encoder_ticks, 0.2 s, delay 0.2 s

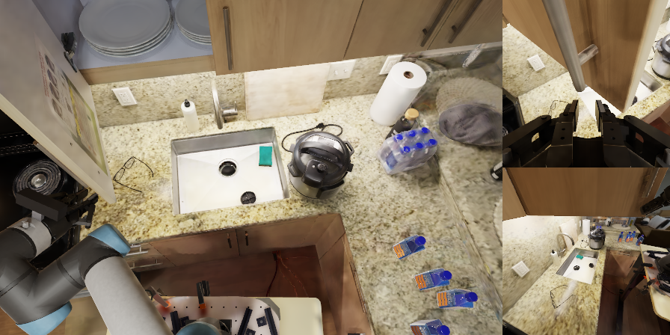R joints -138 -108 125 -139 -131 56, 332 269 766, 74 -21 -64, -37 -92 -13, 22. Camera 39 -131 1501, 45 0 -89, -1 -100 0
483,814,3471,466,562,2682,22

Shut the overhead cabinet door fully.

409,778,3506,407,609,2591,22
